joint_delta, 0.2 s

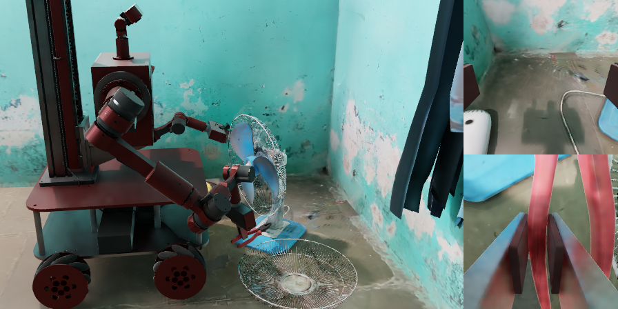R joints 141 -85 -153 -77 39 86 32, 411 -81 97, 22 14 -97, 44 -90 -3, 12. L joints -66 -90 109 -140 24 51 -15, 464 417 322, 93 -2 -38, -2 -100 0, 92. Camera 133 -1769 1051, 13 93 -34, 99 -14 0

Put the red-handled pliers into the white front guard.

R490513529494492510469488 L495501501499499506500499
